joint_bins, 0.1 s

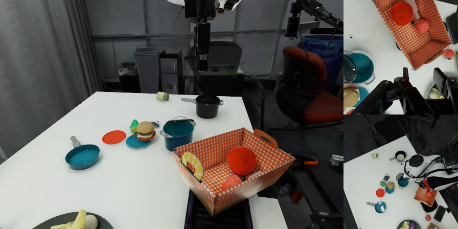R joints -5 -3 -13 -122 15 109 -29, 482 -91 336, -7 29 -96, -9 95 29, 44. Camera 488 421 473, 13 -87 -47, -99 -13 -3

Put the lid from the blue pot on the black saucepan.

125 135 126 134 131 126 121 129
